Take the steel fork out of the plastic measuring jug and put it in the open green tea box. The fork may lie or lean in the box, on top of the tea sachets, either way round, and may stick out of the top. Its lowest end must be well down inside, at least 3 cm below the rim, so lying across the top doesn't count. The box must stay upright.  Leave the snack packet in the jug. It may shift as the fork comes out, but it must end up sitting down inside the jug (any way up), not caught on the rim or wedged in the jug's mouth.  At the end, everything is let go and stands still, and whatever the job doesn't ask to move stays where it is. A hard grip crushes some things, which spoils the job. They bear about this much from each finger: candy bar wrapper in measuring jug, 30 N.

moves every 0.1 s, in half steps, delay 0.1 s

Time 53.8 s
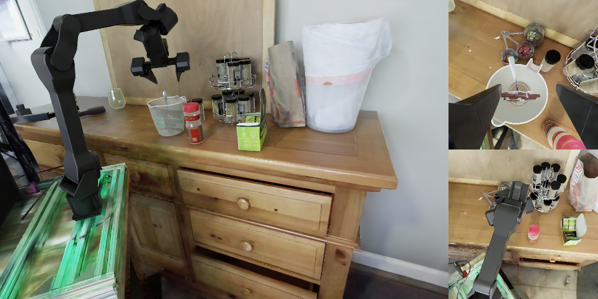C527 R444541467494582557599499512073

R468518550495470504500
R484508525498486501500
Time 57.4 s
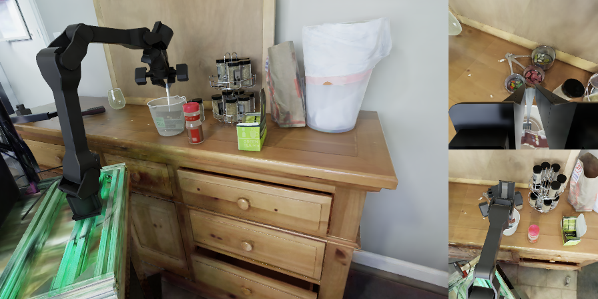C527 R441545484499565576600501501009

R506438500523510500491
R502414501515504500491
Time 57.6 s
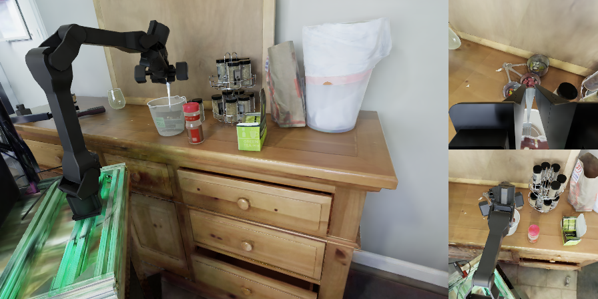C527 R442541484503557582600501496009

R501394502510502499491
R502394499508502500491
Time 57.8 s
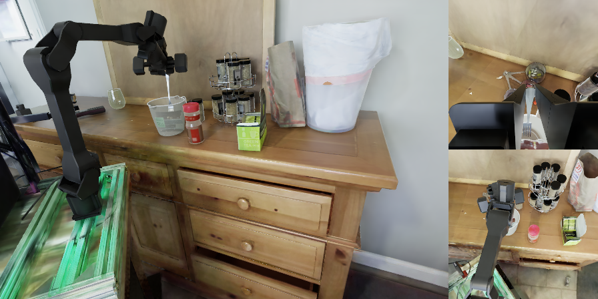C527 R442530484503554584600501496009

R507388496506506500491
R514382492504508499491
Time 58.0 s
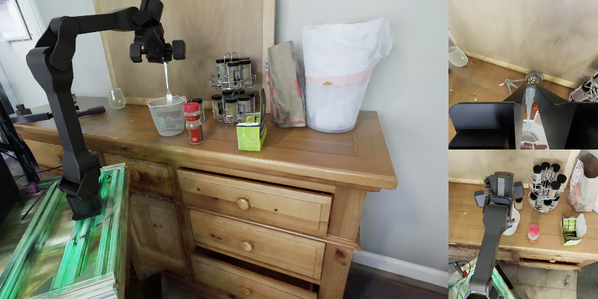C527 R443519484504553585600501495009

R548408464502518499491
R577438440502526499491
